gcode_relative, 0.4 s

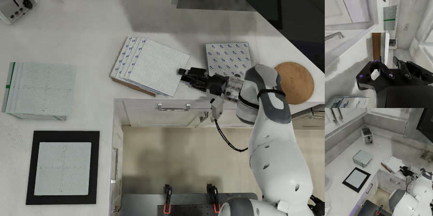R 639 54 92, 38 88 -29, 12 27 96, 46. Camera 299 193 990, 23 -7 -97, -2 -100 6

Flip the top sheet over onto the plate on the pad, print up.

G91 G1 X0.1 Y0.0 Z-0.4 A0.0 B0.0 C0.0 S46.4
